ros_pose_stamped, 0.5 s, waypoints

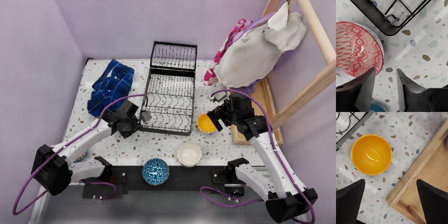R 234 -240 190, 67 24 -70, 57 -77 28, 87. L 202 206 86, 36 -12 -92, -79 -57 -24, 35. Camera -178 4 944, 49 0 -87, 0 -100 0
right_pose: {position: {x: 0.2342, y: -0.2396, z: 0.1895}, orientation: {x: 0.859, y: 0.338, z: 0.385, w: 0.010}}
right_gripper: {position: 0.0866}
left_pose: {position: {x: 0.2017, y: 0.2062, z: 0.0857}, orientation: {x: -0.865, y: 0.462, z: -0.192, w: 0.033}}
left_gripper: {position: 0.0353}

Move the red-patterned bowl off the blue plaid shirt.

left_pose: {position: {x: 0.2132, y: 0.2001, z: 0.0979}, orientation: {x: -0.863, y: 0.452, z: -0.222, w: 0.037}}
left_gripper: {position: 0.0352}
